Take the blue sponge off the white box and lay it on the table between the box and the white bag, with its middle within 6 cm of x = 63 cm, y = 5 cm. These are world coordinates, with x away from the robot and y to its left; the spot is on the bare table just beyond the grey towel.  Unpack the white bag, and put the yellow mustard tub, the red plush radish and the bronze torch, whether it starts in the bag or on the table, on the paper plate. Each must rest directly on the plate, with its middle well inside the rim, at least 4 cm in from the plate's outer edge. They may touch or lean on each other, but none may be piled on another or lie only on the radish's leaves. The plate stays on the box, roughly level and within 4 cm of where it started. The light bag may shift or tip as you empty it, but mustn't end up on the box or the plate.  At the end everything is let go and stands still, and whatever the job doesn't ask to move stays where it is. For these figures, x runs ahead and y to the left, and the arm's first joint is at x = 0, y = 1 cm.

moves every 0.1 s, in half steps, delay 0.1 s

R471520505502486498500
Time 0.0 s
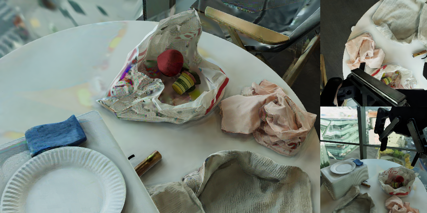C548 R587588393485599497414485452087e640502284

R441540510504472499500
R403572508509450497494
R378596503509436495494
R362610499509428495491
R356614498509424495500
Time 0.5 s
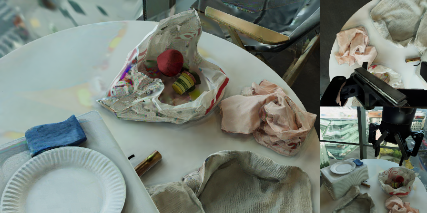C548 R574597393487599498428489432081e636500291

R356614500509422495492
R358612502509422495495
R357612504509422497492
R354608510507420497500
R352608511507420495493
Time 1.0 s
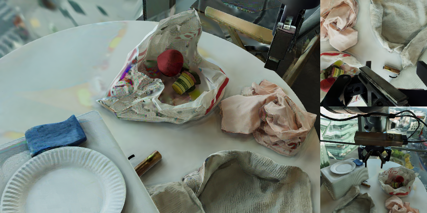C548 R548619389491600498469496405070e619500306

R348610512507420495500
R345612514507420495492
R343614514505420495495
R343614514505420497492
R341616515503422496500
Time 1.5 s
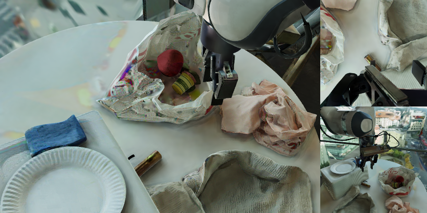C548 R522639387496600499520500402059e595508318

R343616514503422496493
R345618516503424496500
R365624517503432496494
R383630521505442497500
R419634523504462499500
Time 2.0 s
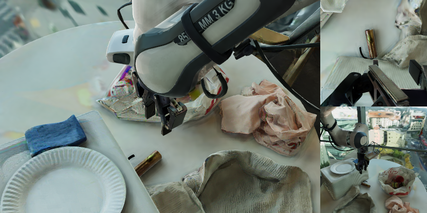C548 R497660385500600498562499421051e575525329

R445632525504476501500
R472612520502488500500
R487590514502492500500
R490552512502494502500
R489520514504496503500
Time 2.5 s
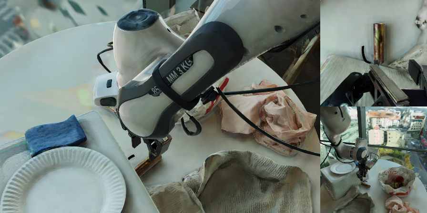C548 R492683386502600499571498429050e564541335

R487500514
R487492514
R488492512
R490494510
R492496509
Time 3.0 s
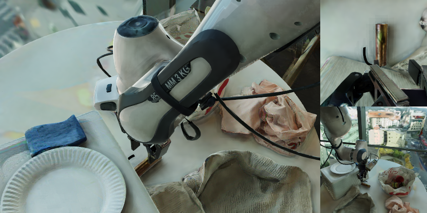C548 R491685386501600500571499430050e563543335

R497498506
hold
hold
hold
hold
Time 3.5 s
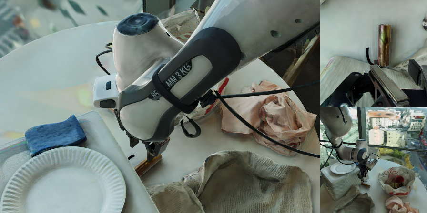C548 R490684388500600500572500430050e564543336

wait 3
R500520514
R498538526
R502556537500498500500
R505568541
R504570535
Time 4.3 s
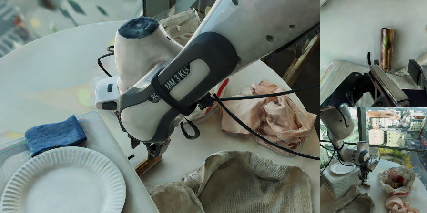C548 R491689390501600500572500430050e563547338

R501568529
R497558518
R492550511
R496542501
R501540496
